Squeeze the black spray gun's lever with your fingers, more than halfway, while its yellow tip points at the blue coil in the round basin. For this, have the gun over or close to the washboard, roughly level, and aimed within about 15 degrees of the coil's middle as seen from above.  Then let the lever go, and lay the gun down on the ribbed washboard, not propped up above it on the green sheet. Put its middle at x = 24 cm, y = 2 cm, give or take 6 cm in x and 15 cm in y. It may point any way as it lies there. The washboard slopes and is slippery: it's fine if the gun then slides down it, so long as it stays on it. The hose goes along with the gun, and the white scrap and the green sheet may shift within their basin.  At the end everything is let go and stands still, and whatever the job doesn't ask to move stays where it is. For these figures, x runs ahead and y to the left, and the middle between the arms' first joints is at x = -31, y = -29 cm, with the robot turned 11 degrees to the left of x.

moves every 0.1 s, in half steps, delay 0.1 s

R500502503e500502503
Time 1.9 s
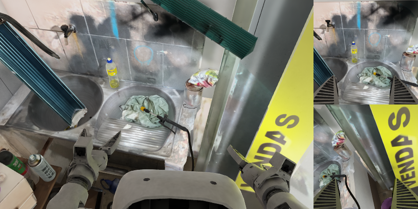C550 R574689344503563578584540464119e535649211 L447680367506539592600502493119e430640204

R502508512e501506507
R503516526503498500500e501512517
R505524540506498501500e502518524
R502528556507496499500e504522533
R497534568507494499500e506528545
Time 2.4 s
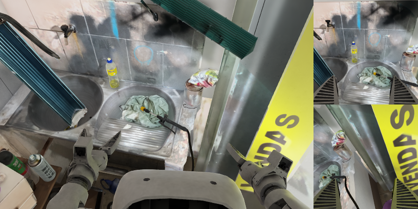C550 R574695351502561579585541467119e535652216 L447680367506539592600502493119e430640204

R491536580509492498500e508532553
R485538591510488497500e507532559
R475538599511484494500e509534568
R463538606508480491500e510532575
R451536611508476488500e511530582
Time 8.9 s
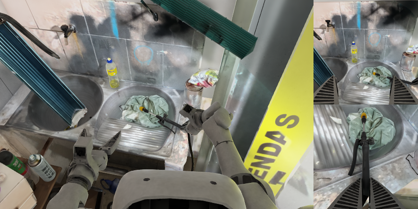C550 R528745414470586541559483579014e546656295 L447680367506539592600502493119e430640204

R475450489507486512490
R486468493505492509490
R500492497
hold
hold
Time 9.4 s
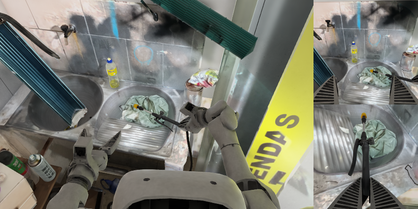C550 R525739412463583542555483582014e547658290 L447680367506539592600502493119e430640204

hold
R437510480505492503490e480510470
R321518435517482512490e447524414
R286510418520480515490e438524398
R379506442509490511490e466510440
R469502482
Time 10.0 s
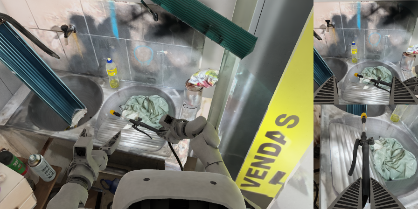C550 R495741402453576546547478585014e541661280 L447680367506539592600502493119e430640204

R497500500
hold
hold
hold
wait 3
L503520510495496491461
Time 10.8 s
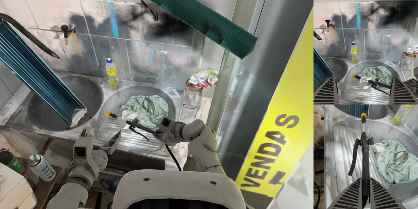C550 R495741402453575546547478585014e540661278 L447680367506539592600502493119e431642206

L505538522487492482461
L508552532482488476482
L506554539483484473500
L509556542483484470500
L509556542483484470500
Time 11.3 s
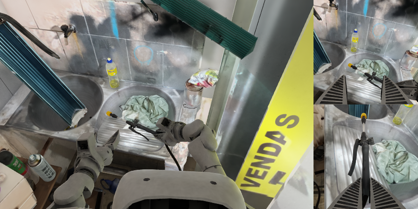C550 R495741402453575546547478585014e540661278 L449694373507551586598480504079e440652217

L513554541480484470500e541550580
L518552540480484470500e535542583
L520548540481486471500
L526548538483486470500
L534544537483486470500
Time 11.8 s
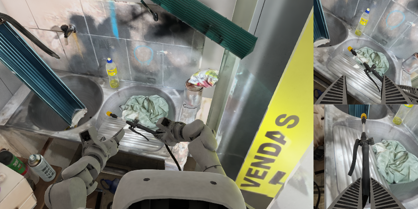C550 R495741402453575546547478585014e540661278 L453709381510564576588458523079e451662236

L536544537482486468500e542516579
L540540539482486468500e528512578
L534540537481486471500
L541534536483488470500
L541534536483488470500
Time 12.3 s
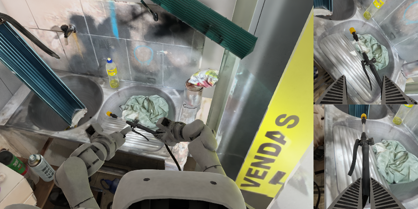C550 R495741402453575546547478585014e540661278 L461722389520573566570442543079e460665254

L541532536481486471500
L540528539481484471500
L542526538481486471500
L542526538481486471500
L543530542485488476500e484500550
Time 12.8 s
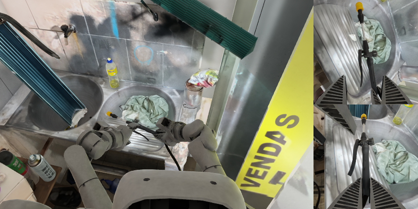C550 R495741402453575546547478585014e540661278 L472731396532577555547436561079e459666268

L540536542489490481500e474500540
L525538534491492486500
L520532530496496493500
L516526528
L511524522e459502513
